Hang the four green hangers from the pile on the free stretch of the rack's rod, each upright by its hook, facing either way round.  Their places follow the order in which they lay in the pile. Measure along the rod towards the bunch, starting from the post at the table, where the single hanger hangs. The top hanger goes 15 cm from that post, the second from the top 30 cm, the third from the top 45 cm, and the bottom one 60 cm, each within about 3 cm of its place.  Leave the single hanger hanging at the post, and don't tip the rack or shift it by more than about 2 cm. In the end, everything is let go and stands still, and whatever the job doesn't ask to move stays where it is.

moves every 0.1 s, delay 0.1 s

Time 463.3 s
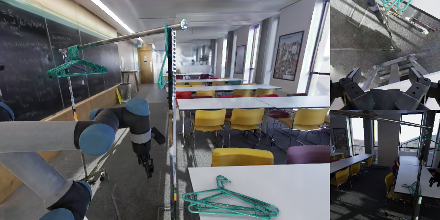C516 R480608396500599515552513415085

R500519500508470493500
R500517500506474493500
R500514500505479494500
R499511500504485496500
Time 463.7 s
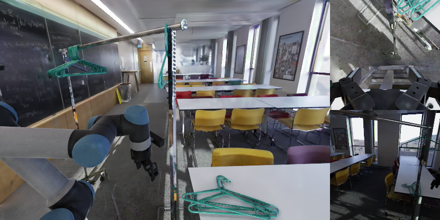C516 R480612396501598522572514432085

R499508500503491497500
R499505500502495499500
R499504500
R499503500
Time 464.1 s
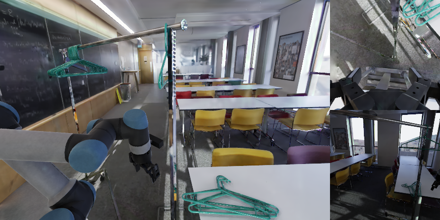C516 R480614396502597525579514440085

R499502500
R499502499
hold
hold
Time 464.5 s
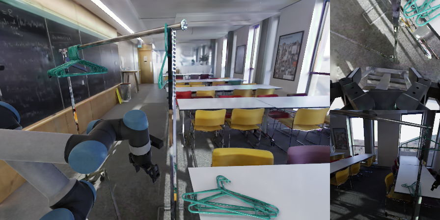C516 R480614396502597525580514441085

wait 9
R501499501500499500500
R504499501500495500500
R509500503500490501500
R516501504500484501500
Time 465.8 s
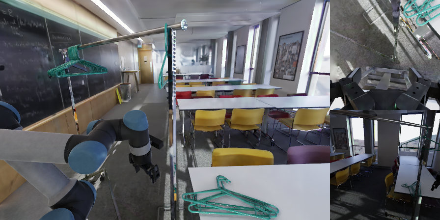C516 R480614396501597525580514442085

R522503506501477502500
R528505507501471503500
R534508508503466503500
R538512509504462503500
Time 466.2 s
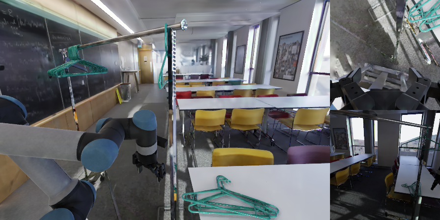C516 R485615397496597525588515456085

R542516511505459504500
R544520512507457504500
R546524512508457504500
R545527513510457504500
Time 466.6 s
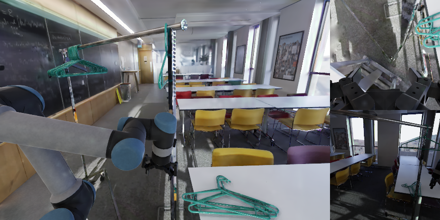C516 R494618399484596525597519488085

R544530512510459504500
R540532512511461503500
R536532511511465503500
R531530510510470503500
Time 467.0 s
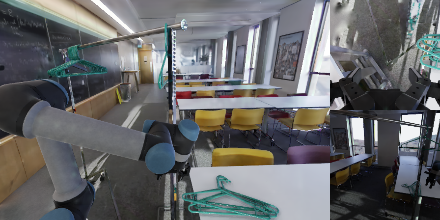C516 R505625402473593525595522523085

R525526509509476502500
R518520507507482502500
R512513505504488501500
R507508503503493501500
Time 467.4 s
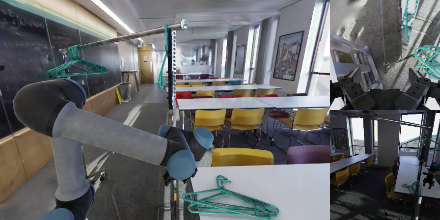C516 R511631403465590525587521544085

R503505502501496500500
R501503502
R500502501
hold
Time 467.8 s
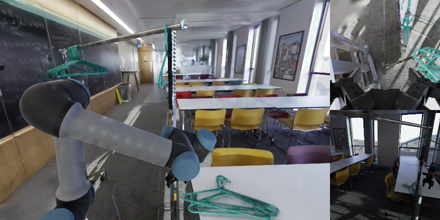C516 R512632404464590525585521548085

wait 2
R504501501501499500500
R513502503503494500500
R527505506505487500500
R543510510508479500500
R557517513511471501500
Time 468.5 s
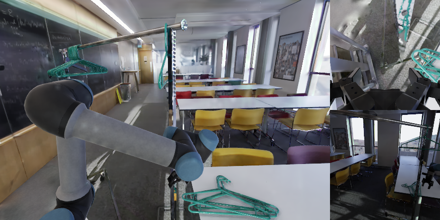C516 R515633405463590525582520553085

R567525517514465501500
R573533519517462501500
R574540520519460501500
R570545520519461501500
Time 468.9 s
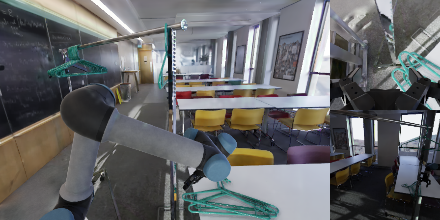C516 R530638408456587523565513575085

R562547519518464501500
R551543517516470501500
R537535513512477501500
R524523509508485501500
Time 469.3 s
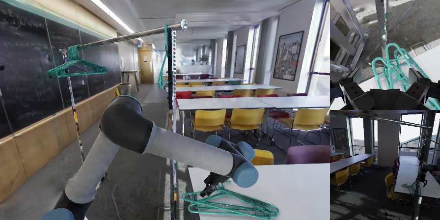C516 R546649413448583521539501592085

R513514505505492500500
R507507502503496500500
R503503501
hold
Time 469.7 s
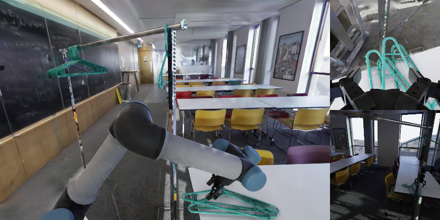C516 R550653415446582520530496595085

hold
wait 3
R504514498
R511542494501500501500
R514556493
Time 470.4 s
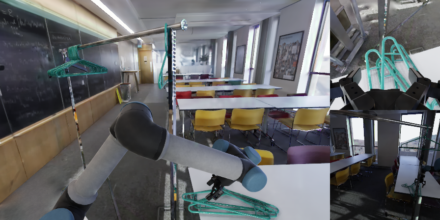C516 R551655415446582521529495595085

R512550493
R509536495
R505521496
R503511497
